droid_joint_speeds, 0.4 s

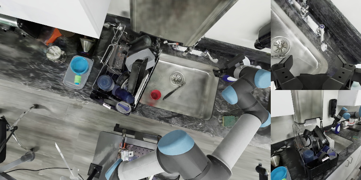R joints -216 -41 58 -120 -66 -83, 819 -312 174, 41 20 -89, 73 -67 18, 85. Camera 455 127 1048, 11 2 -99, 25 -97 0

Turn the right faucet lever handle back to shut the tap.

done
